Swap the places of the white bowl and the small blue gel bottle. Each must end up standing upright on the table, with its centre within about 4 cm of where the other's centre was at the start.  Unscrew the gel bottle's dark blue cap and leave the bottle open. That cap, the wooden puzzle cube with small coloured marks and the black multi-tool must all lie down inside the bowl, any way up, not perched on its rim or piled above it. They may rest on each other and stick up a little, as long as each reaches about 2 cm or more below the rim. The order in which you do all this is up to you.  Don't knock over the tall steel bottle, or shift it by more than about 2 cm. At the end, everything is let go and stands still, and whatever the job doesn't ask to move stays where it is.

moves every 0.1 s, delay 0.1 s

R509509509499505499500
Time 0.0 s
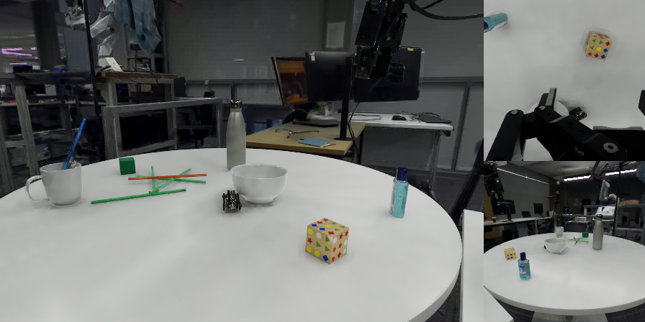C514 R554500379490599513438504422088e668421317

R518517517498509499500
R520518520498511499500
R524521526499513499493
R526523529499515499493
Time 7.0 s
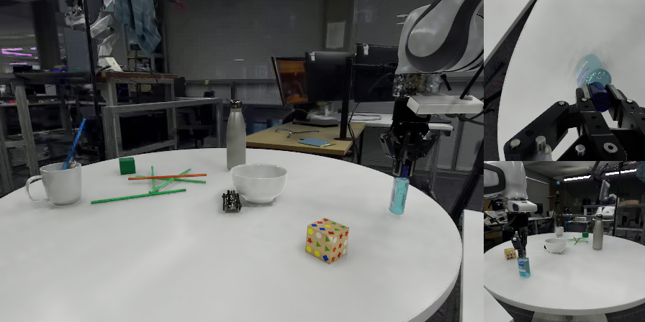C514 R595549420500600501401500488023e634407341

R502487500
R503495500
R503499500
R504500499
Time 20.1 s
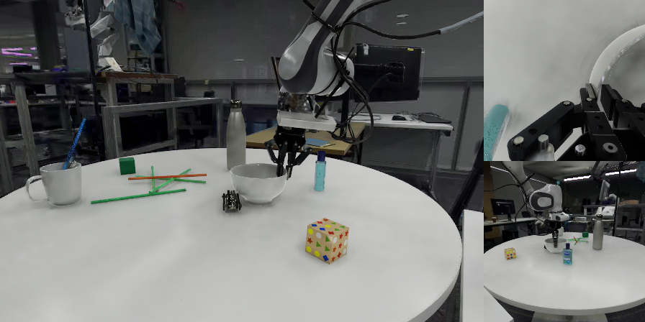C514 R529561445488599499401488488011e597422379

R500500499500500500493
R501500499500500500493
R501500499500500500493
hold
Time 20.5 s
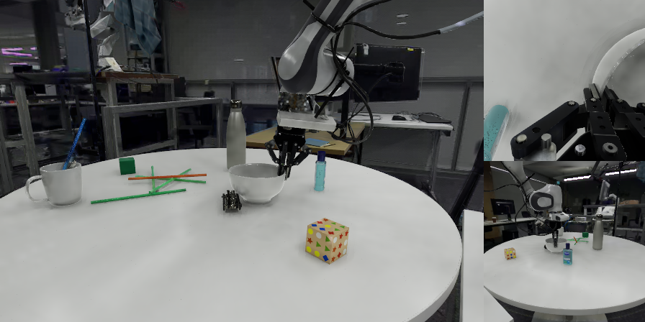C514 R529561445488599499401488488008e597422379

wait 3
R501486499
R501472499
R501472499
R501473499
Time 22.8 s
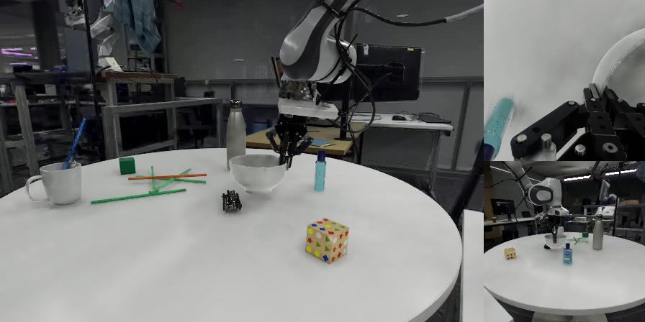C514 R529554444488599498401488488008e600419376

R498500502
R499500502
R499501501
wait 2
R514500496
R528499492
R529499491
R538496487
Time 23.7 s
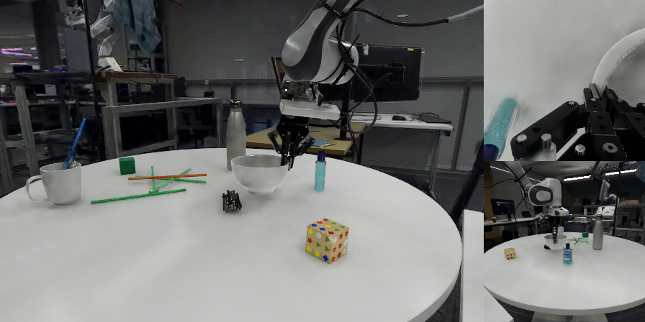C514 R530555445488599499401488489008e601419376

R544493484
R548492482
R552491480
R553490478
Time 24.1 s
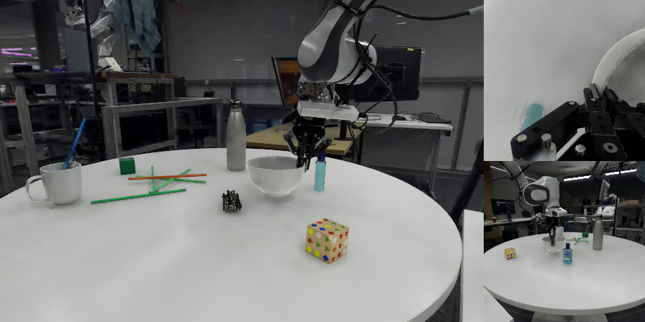C514 R543555442490599499401490489008e606416372

R551490478
R551490478
R551490478
R550491479
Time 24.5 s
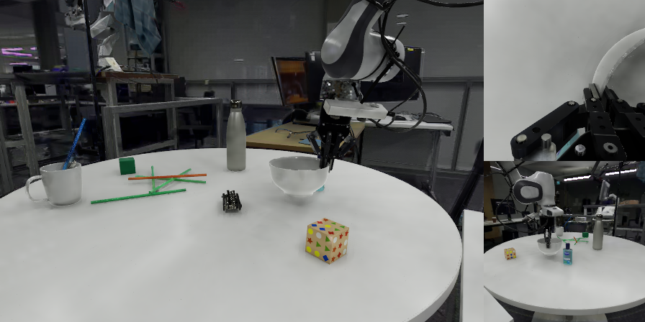C514 R557554438490600499401490489008e612412367

R550491479
R550491479
R549491479
R549490479500499503493
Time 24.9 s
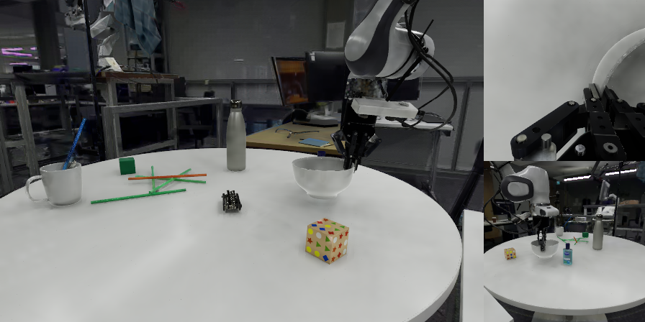C514 R571553435491600498401490489008e619409361

R549490479501499503493
R548490479501499503493
R548491479501498503493
R549492479501498502493
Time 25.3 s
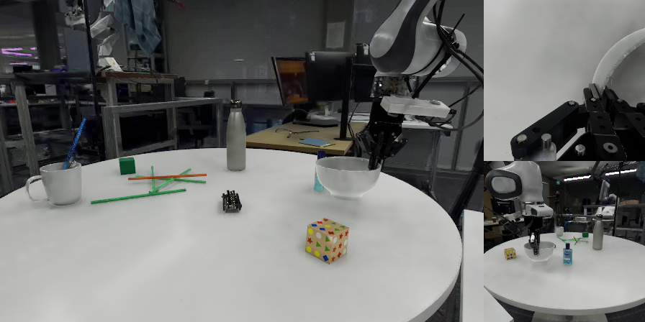C514 R583552431490600498401490490008e625408355

R549492480
R549497480
R546501480
R541504481500498502493
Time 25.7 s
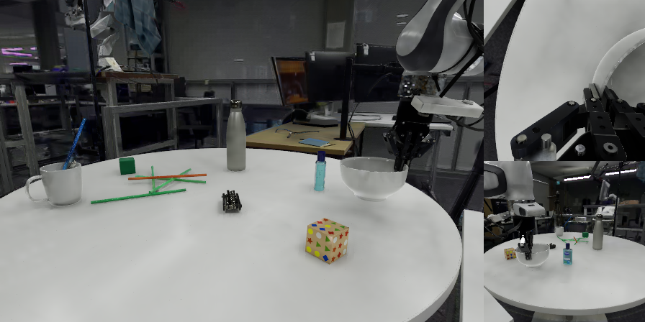C514 R599552427490599499401490490008e631407347

R529503485500498502493
R521507489501498502493
R515510493501497502493
R513512494501497502493
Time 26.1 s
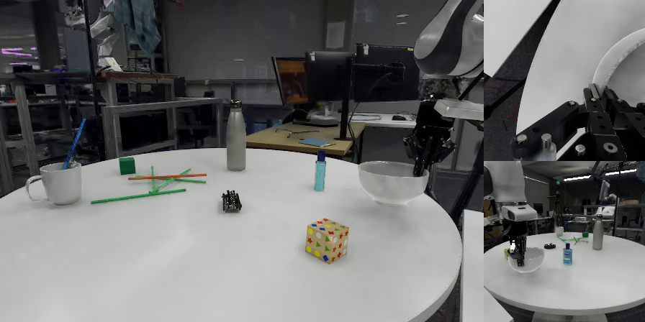C514 R607554424489599498401489490008e633407345

R511513495
R509513496
R505511496
R502511497
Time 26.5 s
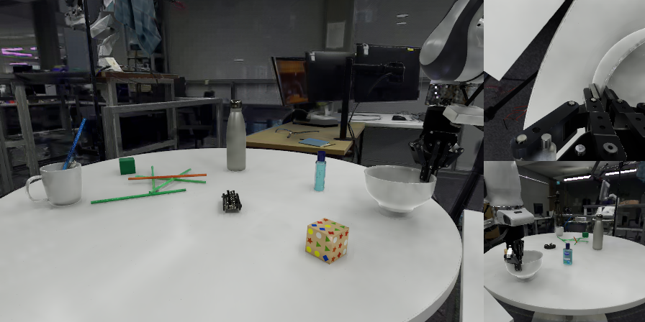C514 R611556423490599499401489489008e634407346

R500511498
R499512498
R500513498
R500510498
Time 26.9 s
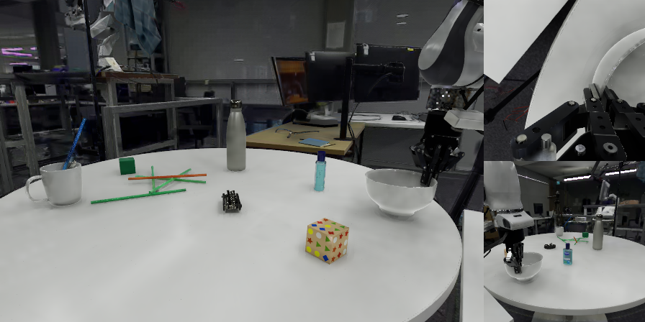C514 R612559422489599499401489488008e633407349

R500508498
R500505499
R500503499
R500502500500500501533
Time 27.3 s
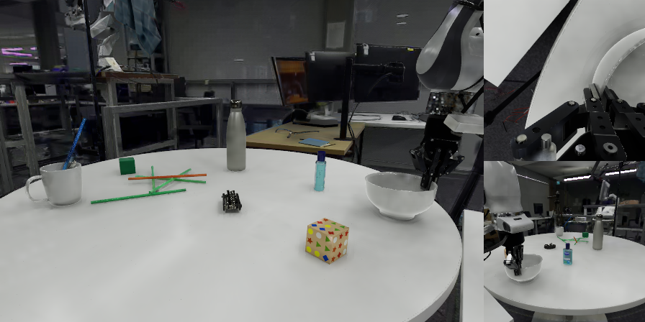C514 R612560422489599499401489488008e632407351

R500502500500500501533
R500502499500499501532
R500502498499499501523
R500502498499499500514
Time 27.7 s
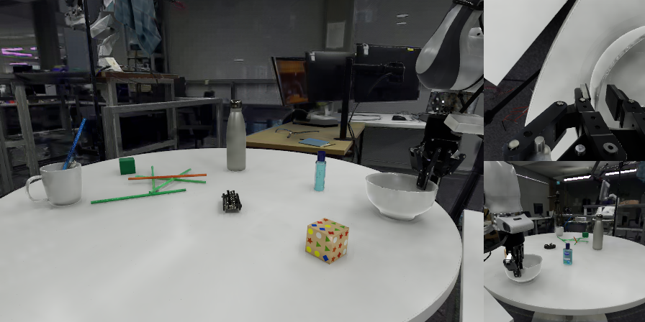C514 R612560422489599499401489488026e632407351

R500502498499500500506
R500502498
R500502498
R501502498
hold
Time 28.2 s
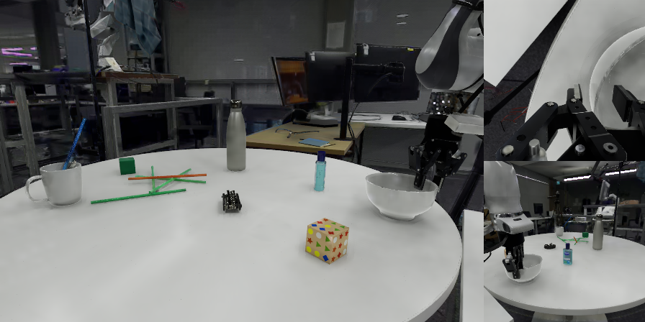C514 R611561422488599499401488488040e632407352

hold
hold
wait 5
R500483500
R500466500
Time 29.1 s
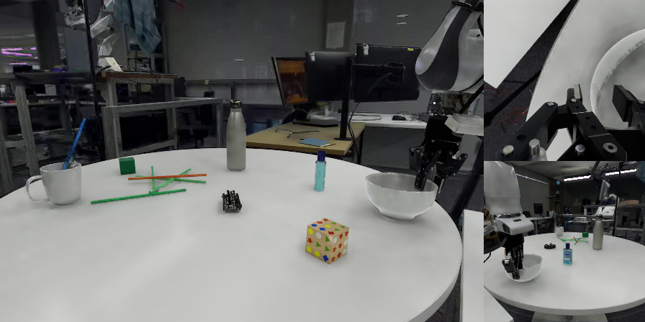C514 R612561422488599499401488488040e632407352

R494446501
R489431502
R478438501503502498500
R470452500503502497500
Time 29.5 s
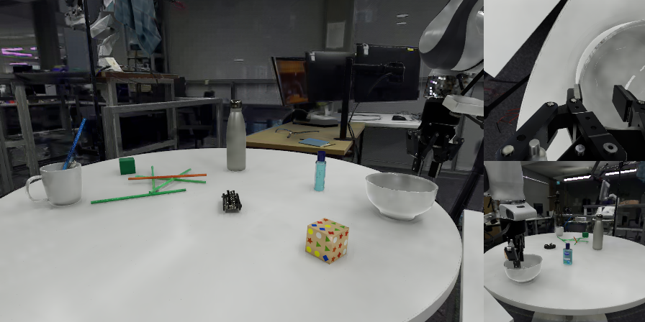C514 R608549423486599496402486487040e636407341

R466468498503502496500
R463485499501502495507
R459495500500502495507
R456501502500502495506
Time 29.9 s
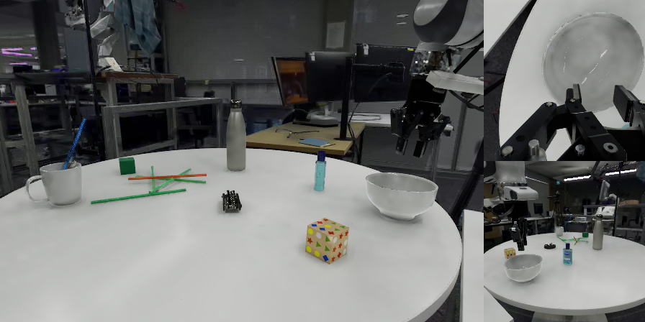C514 R597539423487599499402487486045e638408331

R453505503500502496500
R451508506500503496500
R450510507500503497500
R449511508500503497507
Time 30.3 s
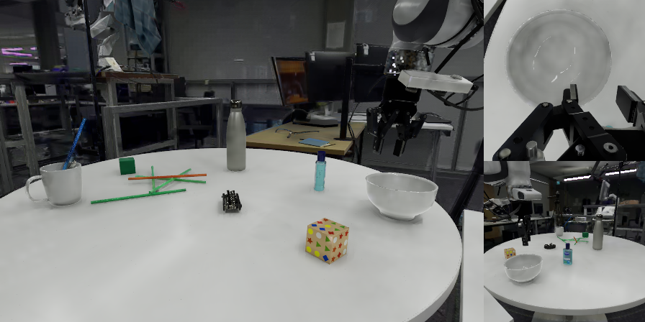C514 R584539422490599499402490486048e634407336

R449511509500503497507
R449511509500503498505
R448511509500503498500
R447511508500503498500
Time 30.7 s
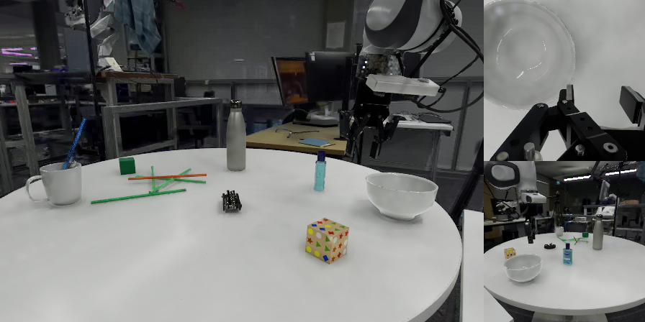C514 R569541423492600499401492486055e627407344

R447511508501503498500
R447511508501503498507
R448511508501503497507
R449511509502502496505
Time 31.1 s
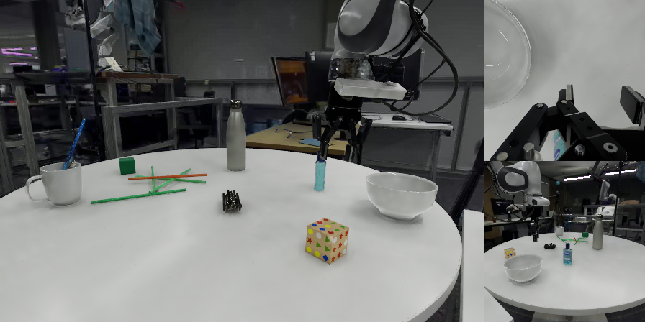C514 R556543423492600498401492487056e621408351

R449511510502502496500
R448511509502502497500
R448511509501502497500
R448511509501502497507
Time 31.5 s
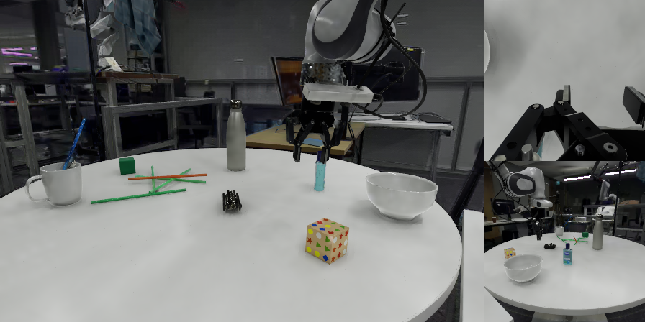C514 R540546424494600499401494488061e612410360

R448510508501502496507
R449510507501502496505
R449509507501501496500
R449509507501501496500
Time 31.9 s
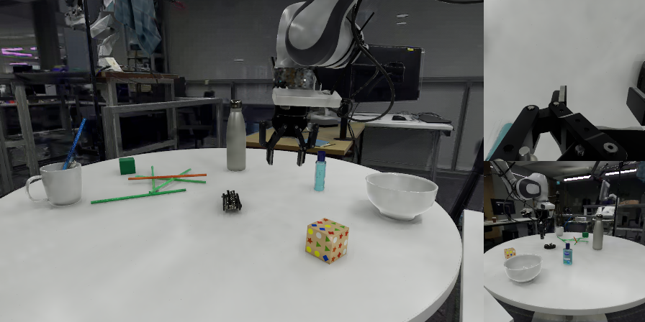C514 R525548425495600499401495488068e604414367

R449509508501502496500
R450509508501502496507
R455509508501502496507
R461508508501502496505
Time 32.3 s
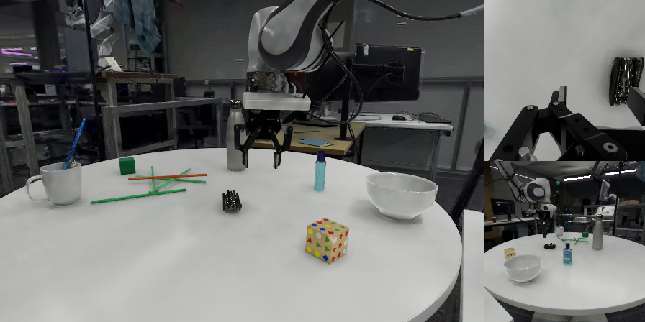C514 R511550426497600499401497488072e597420372

R468507508502502497500
R477505507502502497500
R482503506502502497500
R485502506502502497500
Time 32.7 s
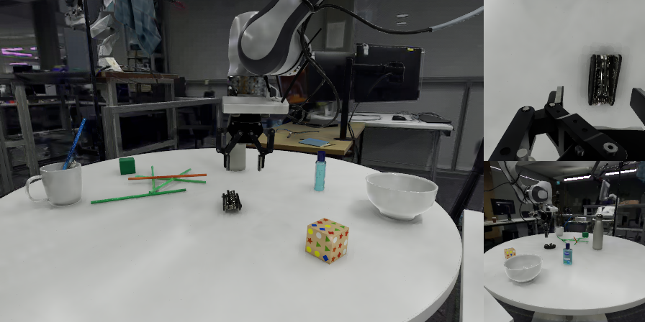C514 R502552426497600498401497488074e591424376

R486501506502502497500
R488501506503502497500
R488501505503501497500
R489501505503501497500
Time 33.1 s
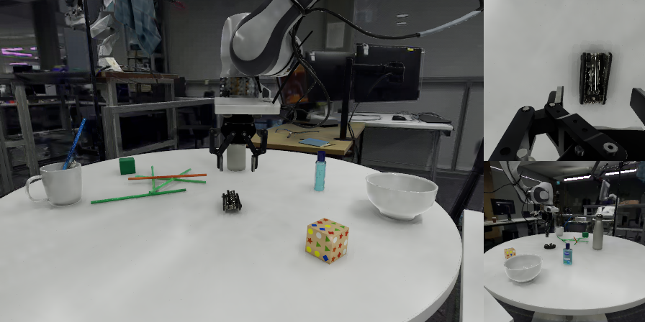C514 R498552426498600498401498488074e588426377

R489501505503502497500
R492501505503502497500
R495501505503502497500
R497500505502502498500
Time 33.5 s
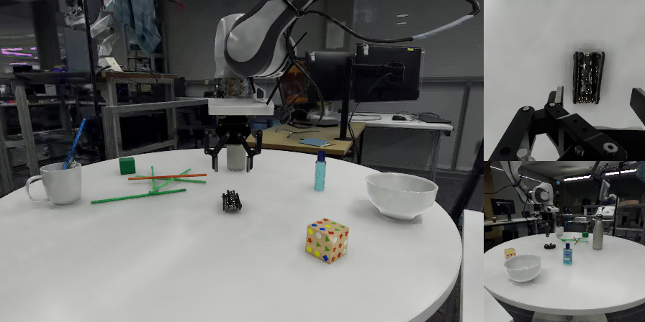C514 R495553426498600498401498488074e587428377

R499500505502502498500
R500499504502502498500
R500499504502502498500
R500499503502501498500
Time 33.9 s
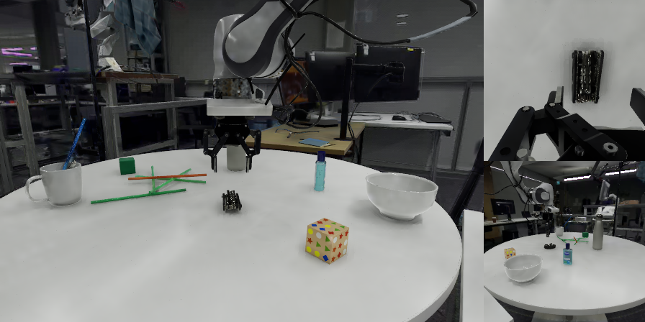C514 R495553427499600498401499489074e586428378

hold
hold
hold
hold
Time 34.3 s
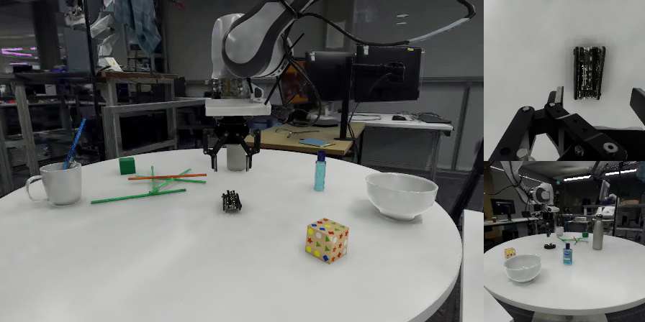C514 R495553428500600500401500490074e586429378

hold
hold
R500515500
R499530501
R499533502
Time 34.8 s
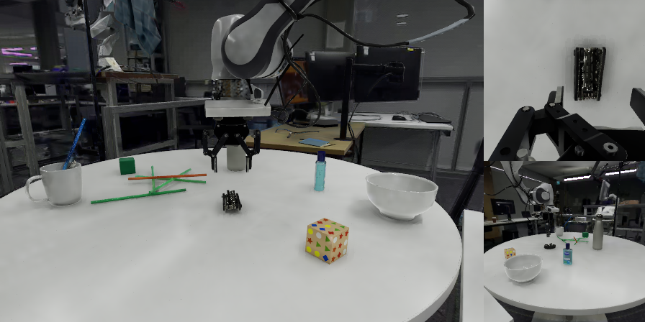C514 R495554428501600500401501490074e585429378

R497541504
R496544506
R496534507
R496529507
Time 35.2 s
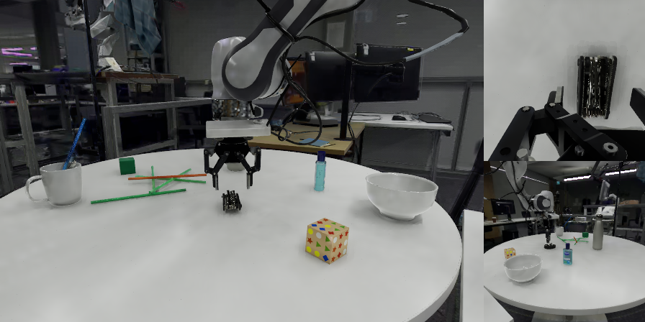C514 R496566427502600498401502489074e582434381

R496523507
R496514506
R497508506
R497503505
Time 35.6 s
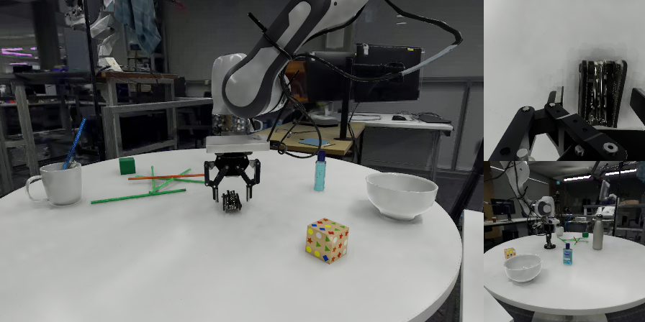C514 R496572428502600498401502489074e579438383

R497500505
R498500505502500502460
R498500505502500502460
R499501503502500501460
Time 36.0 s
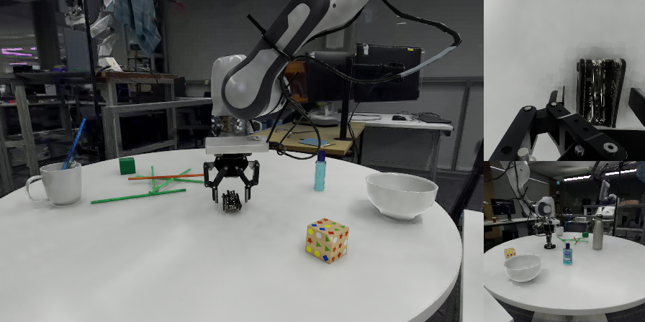C514 R495573428501600499401501489067e579438383

R500501501501500501460
R501501500501500500460
R502501499500500500460
R502500499500500500460
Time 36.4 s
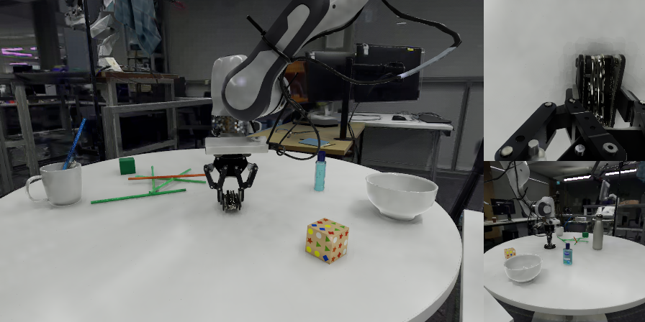C514 R494573429500600500401500489043e579439383

R502500499500500500460
R502500499500500500460
R502500499
R502500499
R502500499
R502500499
R502486499
R502472499
R502459499
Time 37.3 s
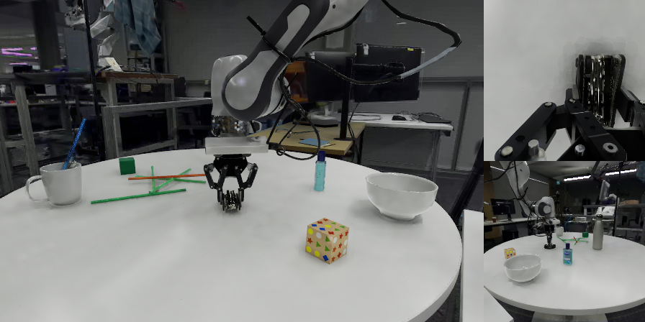C514 R494573429500600500401500489043e579438383

R503447499
R505454497
R506465495
R507478493
